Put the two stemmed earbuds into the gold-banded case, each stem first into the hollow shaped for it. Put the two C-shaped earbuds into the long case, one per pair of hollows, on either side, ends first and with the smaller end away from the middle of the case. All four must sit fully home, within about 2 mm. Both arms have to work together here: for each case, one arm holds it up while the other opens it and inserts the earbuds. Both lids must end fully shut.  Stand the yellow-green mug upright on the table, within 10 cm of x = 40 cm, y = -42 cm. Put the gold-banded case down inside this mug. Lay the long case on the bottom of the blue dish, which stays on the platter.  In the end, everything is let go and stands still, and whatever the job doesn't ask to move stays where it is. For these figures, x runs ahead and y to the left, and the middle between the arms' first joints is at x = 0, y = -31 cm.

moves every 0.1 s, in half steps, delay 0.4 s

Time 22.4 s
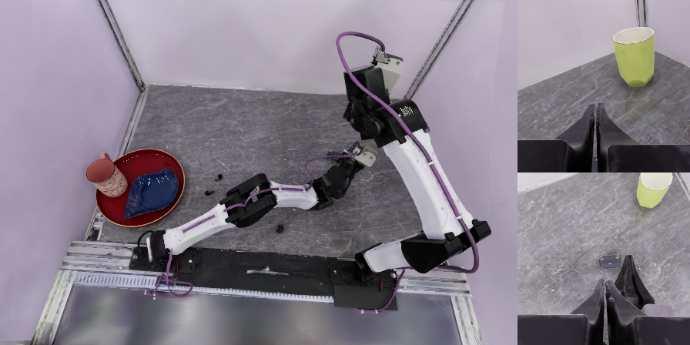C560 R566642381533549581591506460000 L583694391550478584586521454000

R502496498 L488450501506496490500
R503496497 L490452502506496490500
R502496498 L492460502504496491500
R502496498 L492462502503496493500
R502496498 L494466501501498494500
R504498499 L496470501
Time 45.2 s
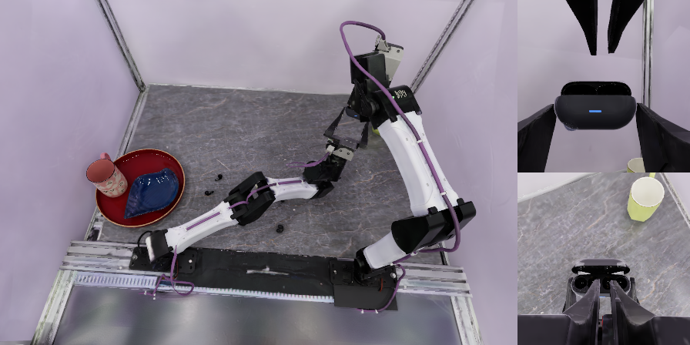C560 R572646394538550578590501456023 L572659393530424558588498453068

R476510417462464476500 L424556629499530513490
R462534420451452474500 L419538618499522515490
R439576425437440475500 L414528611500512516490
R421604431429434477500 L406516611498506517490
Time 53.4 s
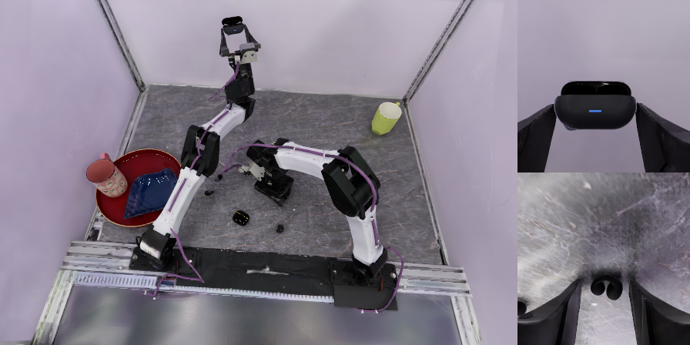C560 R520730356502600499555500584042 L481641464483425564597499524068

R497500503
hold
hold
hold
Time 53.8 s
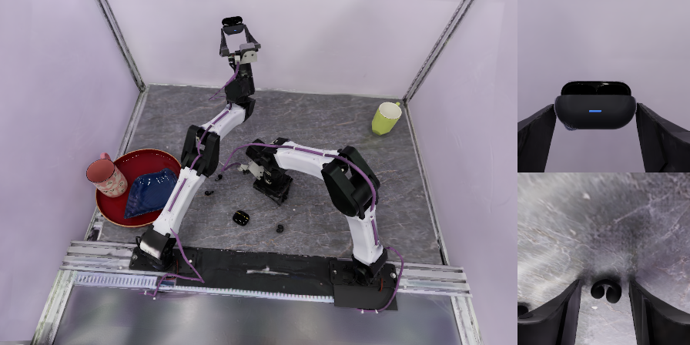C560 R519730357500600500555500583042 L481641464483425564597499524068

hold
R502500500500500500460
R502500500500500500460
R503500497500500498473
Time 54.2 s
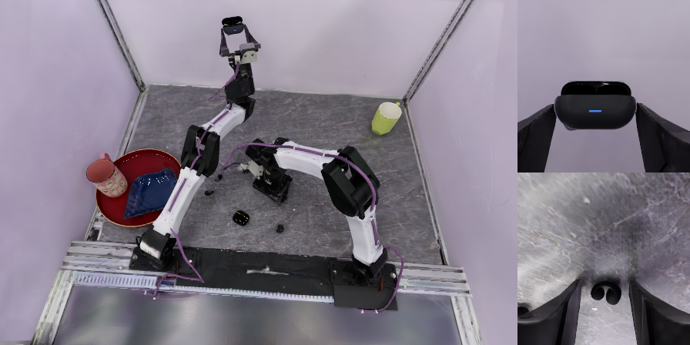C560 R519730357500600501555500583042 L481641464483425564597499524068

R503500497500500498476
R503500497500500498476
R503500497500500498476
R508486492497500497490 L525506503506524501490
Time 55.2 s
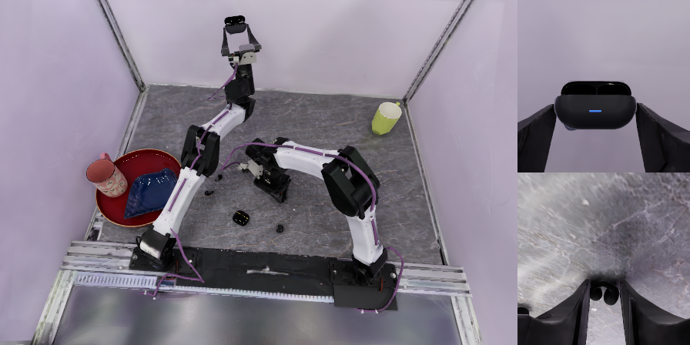C560 R518729358500600501556500583025 L484640464490422562599498514068

R524290487521580522490 L641572424495608513490
R515286493530570532490 L633566415492586508490
R509294494533562538490 L628558412492566502490
R511304502538552543490 L640552402493540495490
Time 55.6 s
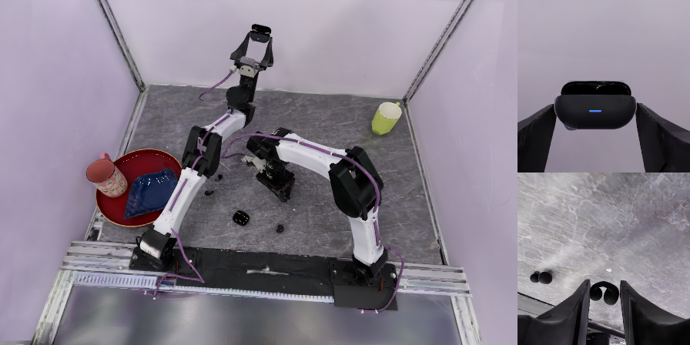C560 R520720354504600495569501573025 L501646461520419555595502468068

R515306511543546546490 L649548396494520493490
R528304527555540545490 L648542392494496491490
R537300539563536544490 L636538394494478491490
R563310556573538533490 L618536396493460495490
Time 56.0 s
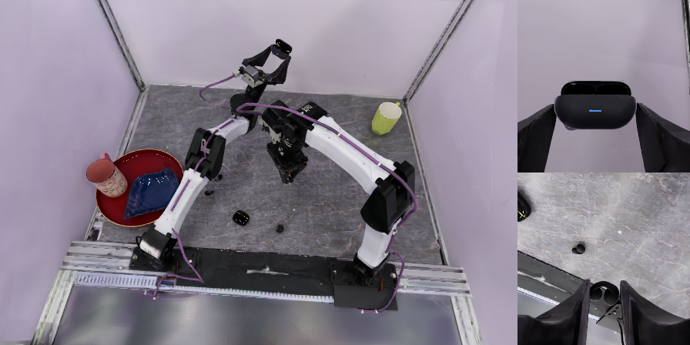C560 R520689355487599512589506546025 L518654452545421541574506433068

R582318574578542522490 L605538399492446502490
R609344595579552505490 L589530394491440506490
R626362609576558493490 L581526386490440508490
R641400620565564480490 L562516390485446507490
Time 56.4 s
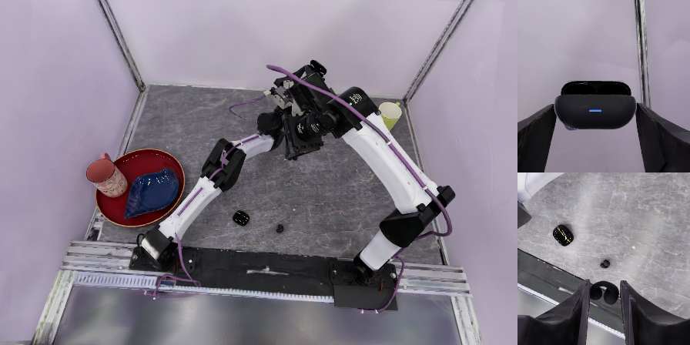C560 R522657359468585542593521530025 L547658430546419537566504425068

R652426622555568471490 L545508398482452504490
R649454621546566465490 L524494421484462500490
R643480620535564464490 L509480437485470497490
R623516610523552466490 L494478471491478496490
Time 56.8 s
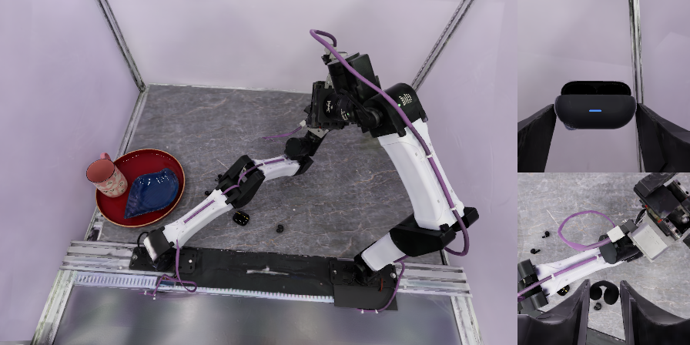C560 R533639370474567569597519518025 L564660411540420545578504437068

R604540602516544470490 L485480495493484495490
R577560571509530476490 L479478509497488495490
R557562547506518482490 L480478511497490497490
R541550526503512487490 L483478508499492496490
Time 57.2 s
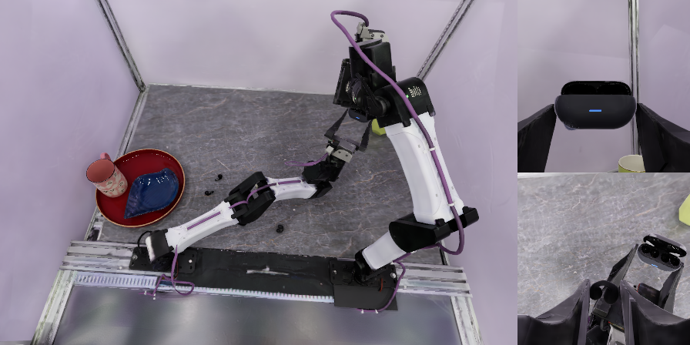C560 R556634388509553584599504486025 L575661391534424556586502449068

R534530513506508490490 L485478507499494496490
R526492507513506493490 L487478505
R521478504513506495490 L488478503
R520466500515506495490 L490478502
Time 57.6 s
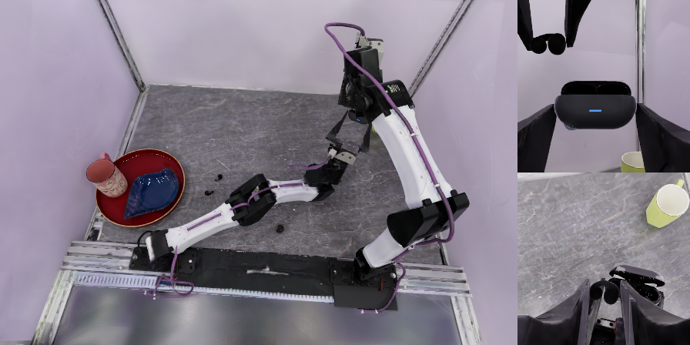C560 R565647398525554580596493474025 L574661391532425558588501453068

R520462498516506497490 L492478502
R520462498516506497490 L494478501
R520464496513506495490 L496482499
R520468496511506495490 L500490498
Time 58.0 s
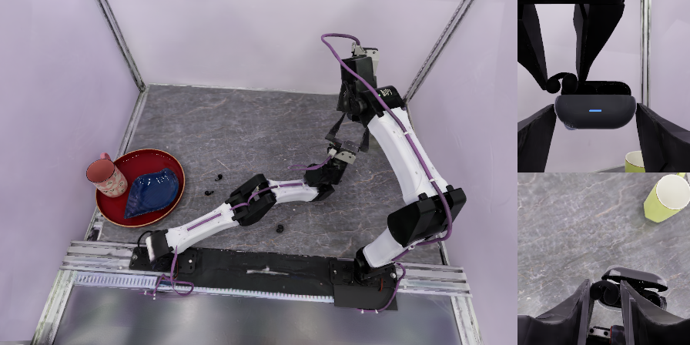C560 R567656399527556578596490474025 L573662391530426560589500455068

R514480497507504496490 L504502499
R508496500 L506514501
R502506502 L506516501
R498510500 L508516500
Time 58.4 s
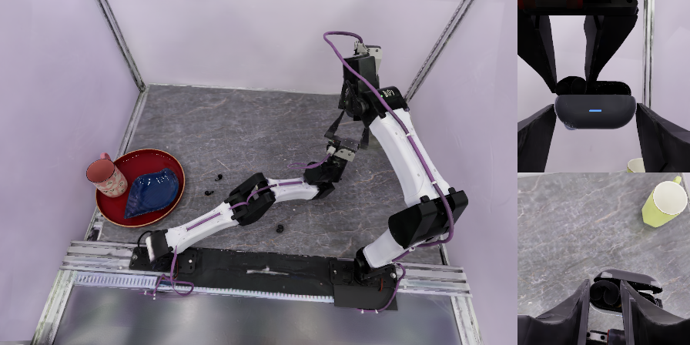C560 R568653400528554579596491473025 L572659392528425559590499456068

R498506500 L506516501
R498504500 L506512501
R498504500 L506512501
R498504500 L506512499
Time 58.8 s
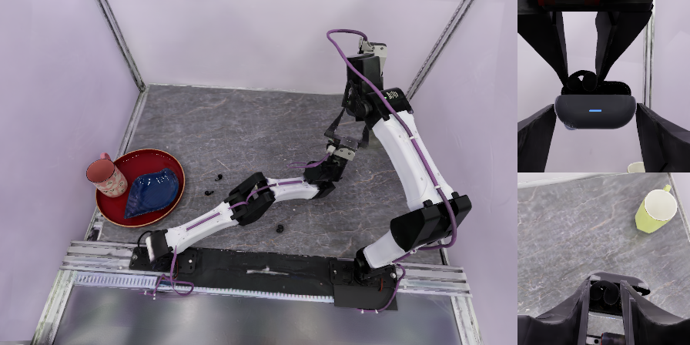C560 R570650399530550581595490470025 L571657392528424559590498456068

R498504500 L506510499
R498504500 L506512501
R498504500 L506510501
R498504500 L506510499
R498504500 L504510499
R498504500 L504510499
R498504500 L504510499
R498504500 L504510499
R498504500 L504508499
R498504500 L504508499
R498504500 L502506500
R498504500
R498504500
R498504500
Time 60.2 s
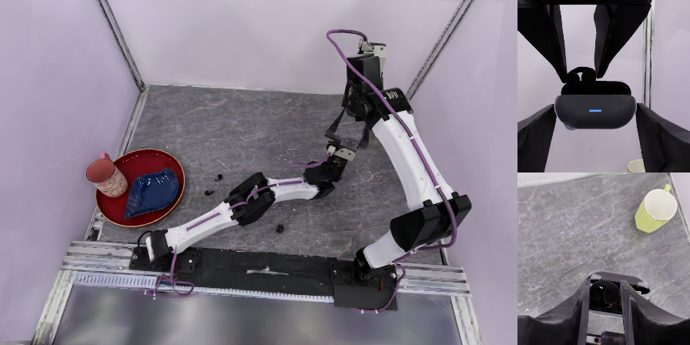C560 R570650399530550581595490470025 L572658392528425559590499456068

hold
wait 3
R500502498498498498490
R501506496497498497490
R501508496
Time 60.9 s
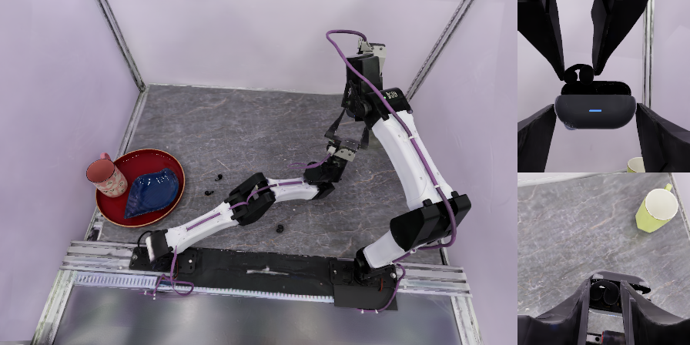C560 R570651399530551581595490471025 L572659392529425560590499456068

R501510496
R499512496499496496490
R499510496
R497504497504494499490
R498494498506494501490
R498488498508496500490
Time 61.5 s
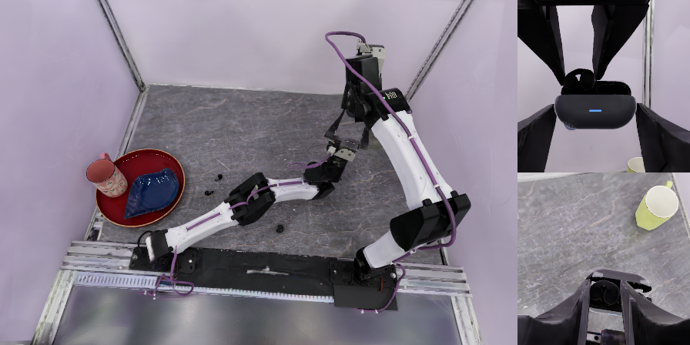C560 R570652399530552580595489471025 L572659392529425560590499456068

R497488497506496501490
R497488497506496501490
R497488497506496501490
R497488497506498501490
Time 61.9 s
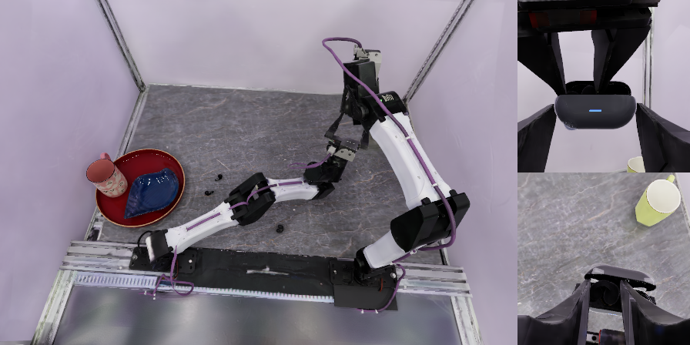C560 R570656399530553579595487473025 L572659392529425560590499456068

R497486497506498501490 L500496498
R497486497 L500496498
R498488498 L500496498
R498488498
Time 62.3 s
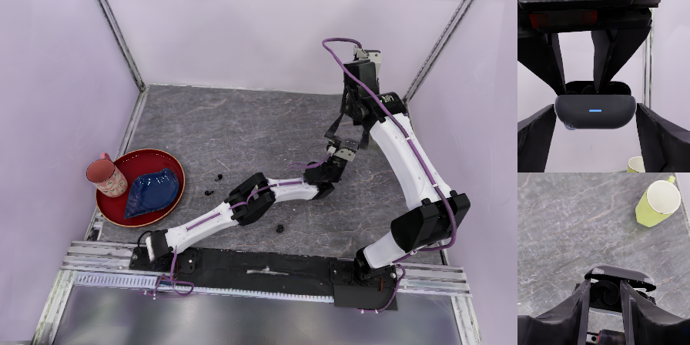C560 R570656399530553579595487473025 L572659392529425560590499456068

R498490500 L498496500
R498494502
R498496502
hold
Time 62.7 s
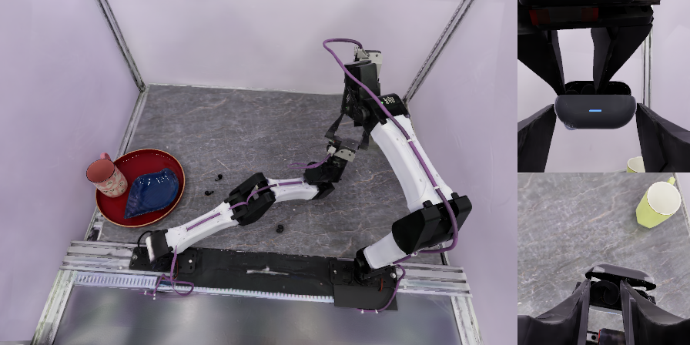C560 R570655398529552580596487474025 L572659392529425559589500455068

hold
hold
hold
hold
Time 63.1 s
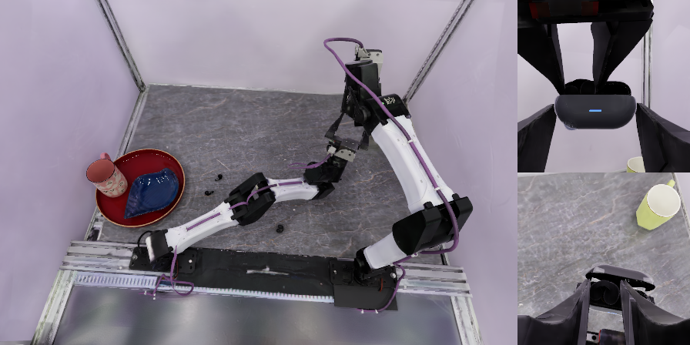C560 R570654398529551581596488474025 L572659392529425559589500455068

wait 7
R502500500500500500514
R502500500500500500506
R500500500500500500505
hold
hold
hold
hold
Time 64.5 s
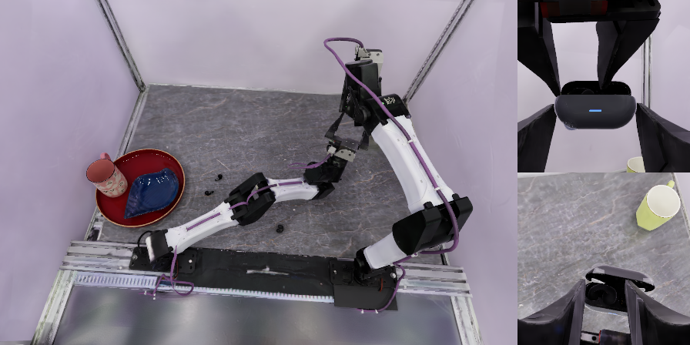C560 R570654398529551581596488473033 L572659392529425559589500455068

R501492504
R503486505
R504470507
R502456508
R499464494496500499500 L499516525499514496490
R495486479487500497500 L496534548498530490490
R496506454477500491500 L492552574497542488490
R494504438473498488500 L485570591496550491490
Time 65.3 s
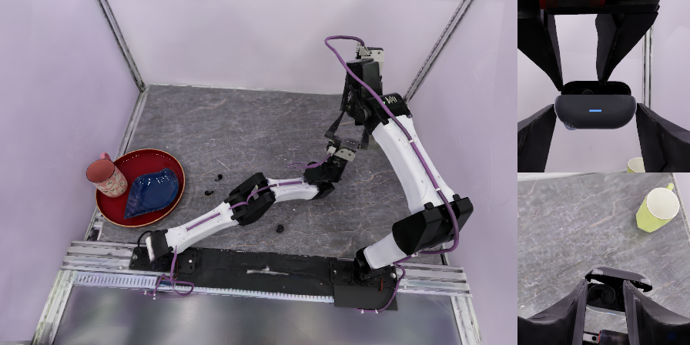C560 R570651399529549582596489473031 L572659392529425560590499456068

R484504419467490483500 L474586606496544499490
R481504406465482479500 L468592607497538507490
R472526391455470473500 L459580603499526513490
R465542379448460470500 L454570600497518515490
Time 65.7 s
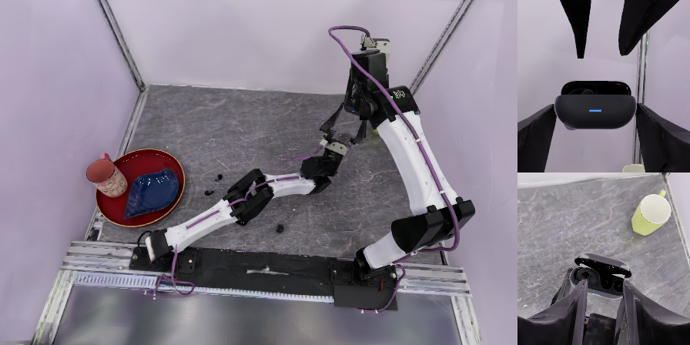C560 R570646396529550582596487473031 L569658398529423557585493447068

R450566374440448470500 L446552598498510517490
R438588374432440470500 L439540597498504517490
R424618379426432469500 L431530597498498517490
R417636383421428466500 L423512599498494517490
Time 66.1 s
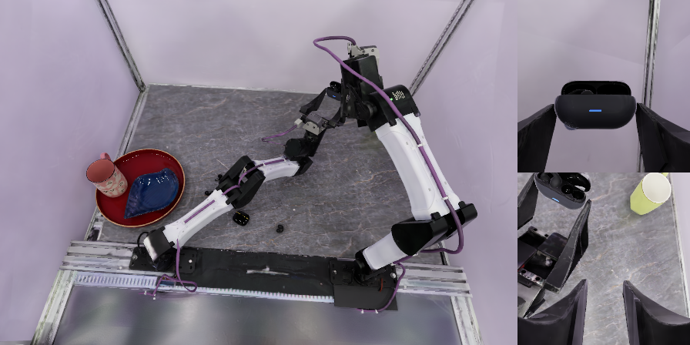C560 R565647385526559577596476486031 L559663417533422553579491439068

R413644386423424468500 L414494595500486516490
R412644388426422469500 L411476589501482514490
R407648394428422473500 L409454577503478512490
R405650394431422476500 L406430568505474511490
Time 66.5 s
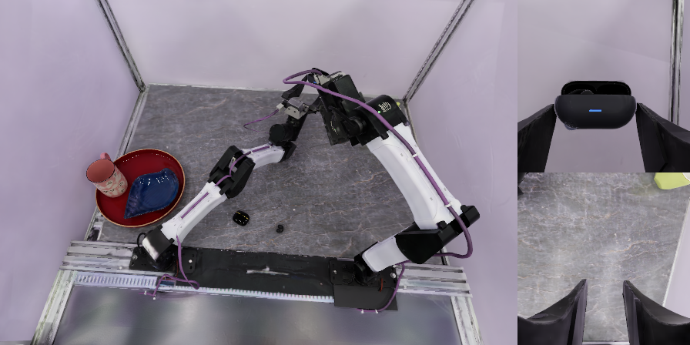C560 R556654371516572568592465515031 L547664431533422552580495441068

R400650397435426486500 L406410556508468508490
R396650398441430494500 L404400548508464508490
R393646403448444505500 L406410539506456507490
R393646405453454510500 L409422534503450505490
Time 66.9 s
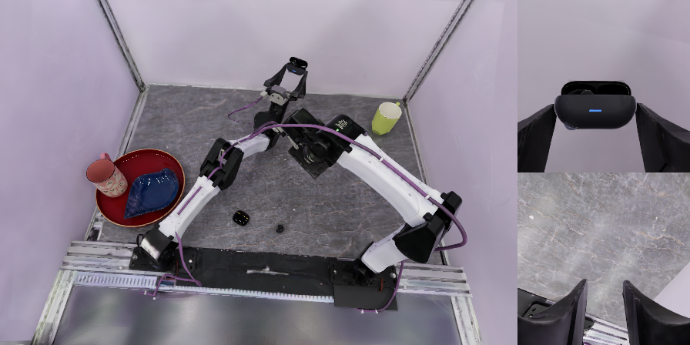C560 R541674356506588547572464559031 L532666447532424557586499449068

R414634417459470509500 L425434521498444502490
R432626425464480506500 L440440507496442499490
R466602446474490502500 L459444491493446497490
R489584459479496498500 L469442478492450493490
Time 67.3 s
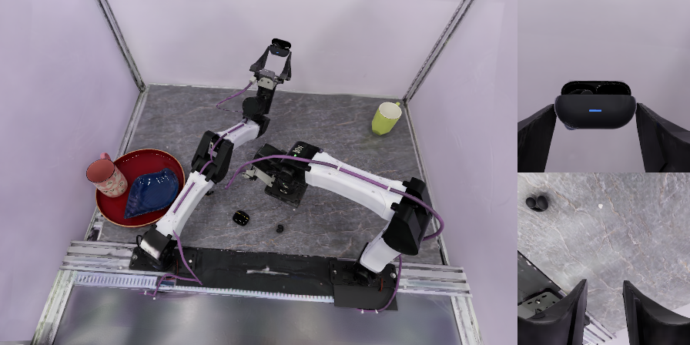C560 R525699340500598520541482589031 L516653456524422558594504467068

R506560470483500496500 L496446464492462493490
R510546473484502493500 L515448456494474491490
R509532476486500493500 L513456466497484495490
R511524477486500491500 L504464481497490497490
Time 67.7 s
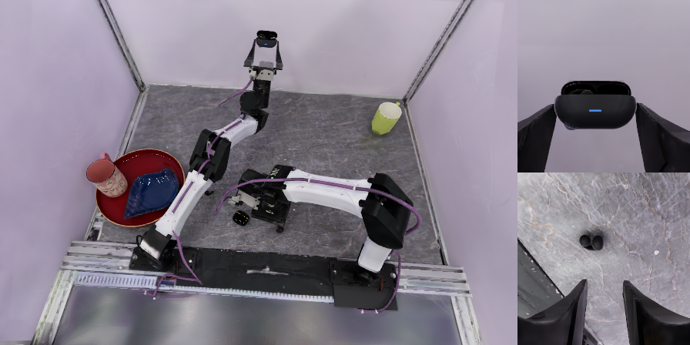C560 R517715332497600508531493595031 L507649459509423563599503489068

R511518477486500491500 L492468492500492498490
R511516477486502491500 L491468496
R511514477486502491500 L491468496
R511514477486502493500 L493474497
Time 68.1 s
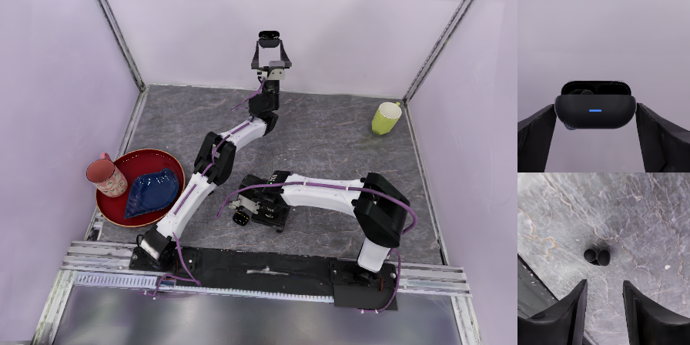C560 R517721330496600507531495595031 L510646453498425566600500503068

R512512479488500492500 L498484498
R511506483490500494500 L500486498
R512502487493500495500 L500490500
R510500490495500495500
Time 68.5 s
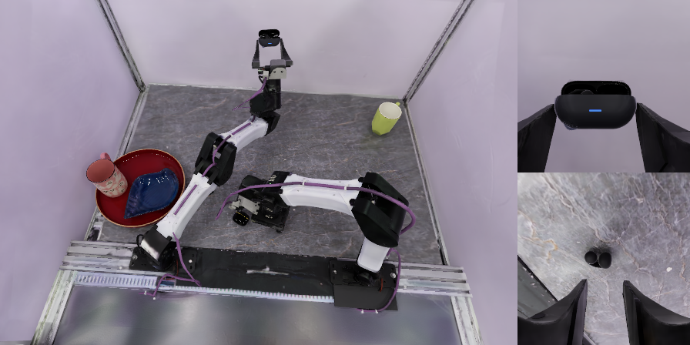C560 R517722330497600505531496595031 L509643452495425566600498505068

R507498494 L503506503
R503498497 L502508502
L502506502
L500506500
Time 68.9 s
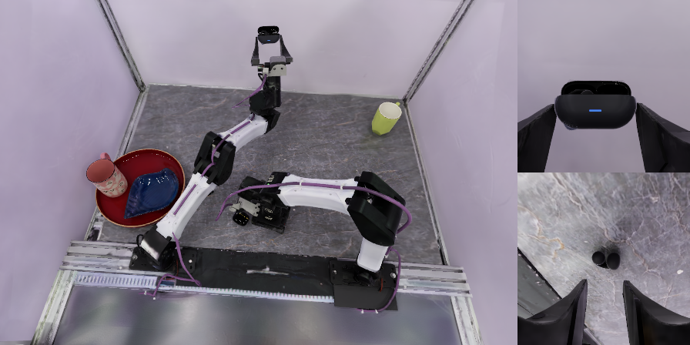C560 R517723328499600501531499595031 L508640452495424565600498506068

L502506500
R497500503 L502506500
R497500503 L502506500
R497498503 L500506502
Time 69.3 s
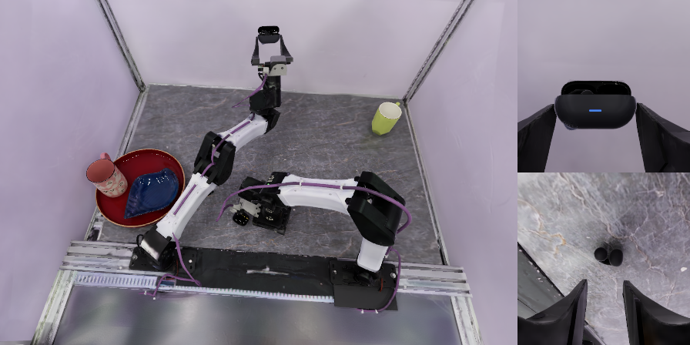C560 R518723327500600500531500595031 L509641452495425566600499506068

R497498503 L500506500
L500506500
L500506500
hold
L499494496
L500494498
L500496498
L500496498
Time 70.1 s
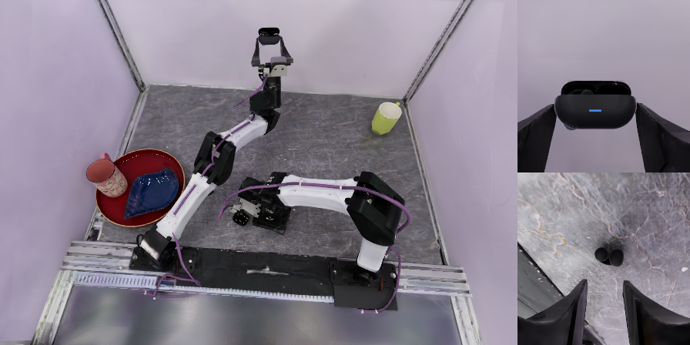C560 R518723327500600500531500595031 L509642453496425567600500506068

R495502507500516502512 L500496498
R493504514500530502512 L500496498
R492506518500544500509 L500496500
R491508523500550500500
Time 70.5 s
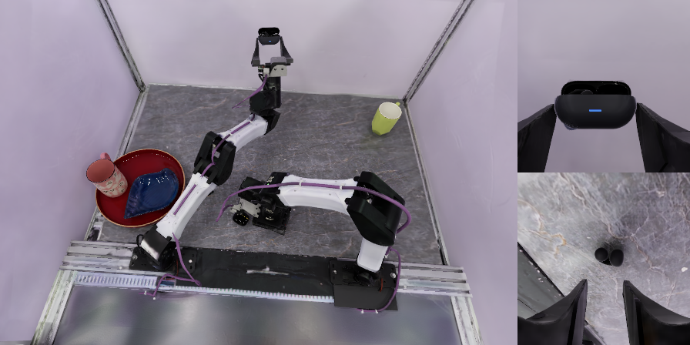C560 R518723327500600500531500595031 L509642452495425566600499506068

R495514522500540502500
R499522515500528502500
R500518510500514502500 L502504502
R500522508502508502500 L502506502
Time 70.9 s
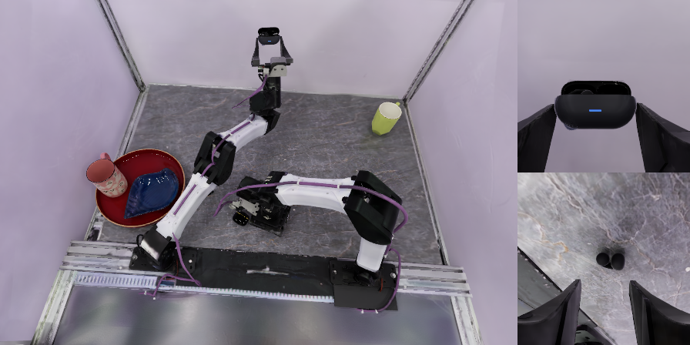C560 R516724328500600500541500591042 L509642452495425566600499506068

R504526507502506502500 L502506502
R504528507 L502506502
R508530507 L502506502
R509532504 L500506502
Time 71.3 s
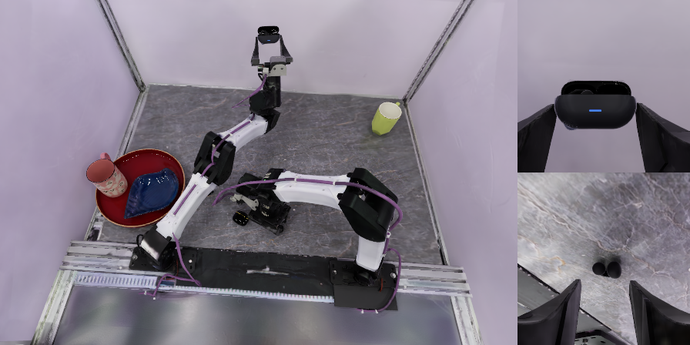C560 R516725329500600500552500586042 L508641452495424565600498506068

R509530504 L500506502
R509526504 L500506502
R510520506 L502506502
R510516506 L502506502
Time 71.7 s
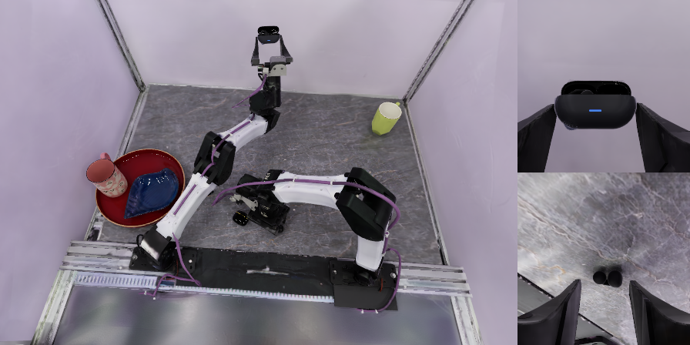C560 R515727329499600500552500585042 L508641452495424565600498506068

R511514504 L502506502
R511514504 L502506502
R513514503 L502504502
R511512504
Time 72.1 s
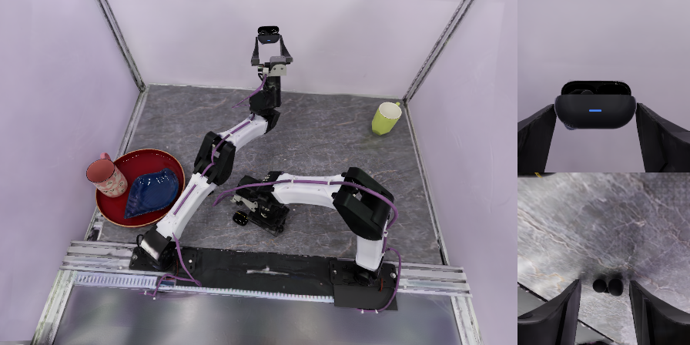C560 R515729329499600500553500585042 L508641452495424565600498506068

R508506507
R507506505
R508506507500502500460
R508508507500502500460
